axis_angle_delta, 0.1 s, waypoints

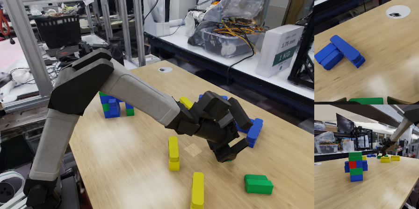R 539 -84 35, 80 -11 -59, -27 -94 -20, 74. Camera 161 -406 514, 34 76 -55, 90 -43 -5

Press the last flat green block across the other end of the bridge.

position: -0.4 -0.6 -1.0; rotation: -0.92 0.38 0.01 9.9; gripper: 7.4
